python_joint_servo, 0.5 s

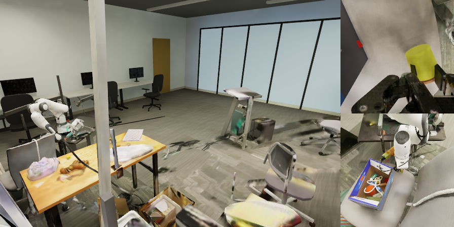R joints 0 57 9 -143 18 199 -59, 333 41 -312, -3 1 -100, -73 69 3, 30. Camera 2013 1873 1003, -93 -17 -34, -18 98 0
arm.servo_j([0.001, 0.992, 0.150, -2.496, 0.315, 3.481, -1.038])
arm.gripper.move(0.030)

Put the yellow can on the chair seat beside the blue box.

arm.servo_j([0.002, 1.021, 0.146, -2.478, 0.306, 3.503, -1.039])
arm.gripper.move(0.054)
